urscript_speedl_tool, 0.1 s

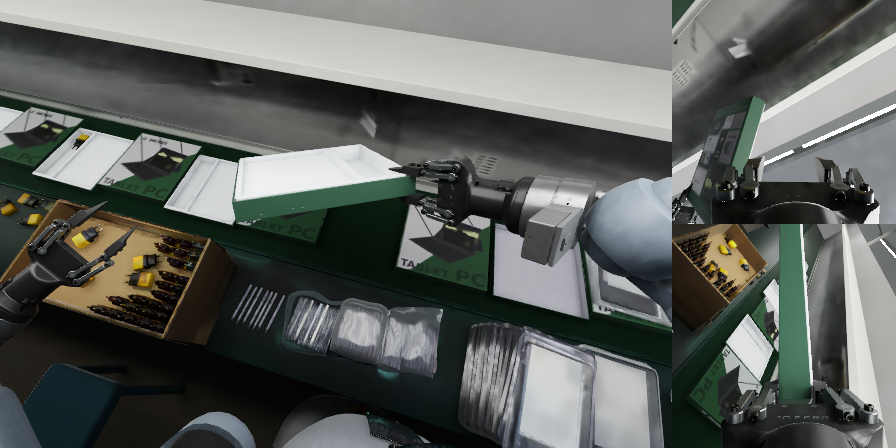R 92 387 314, -71 43 55, -7 -83 56, 32. L -359 436 276, 67 -13 73, -65 -58 49, 55. Camera 932, 0 85 52, 100 0 0

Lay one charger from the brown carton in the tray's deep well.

speedl(in_tool([-0.063, -0.103, 0.078, -0.10, -0.28, 0.34]), a=5) # right
rq_move(204) # right
speedl(in_tool([0.070, 0.030, -0.037, -0.33, 0.35, -0.55]), a=5) # left
rq_move(118) # left
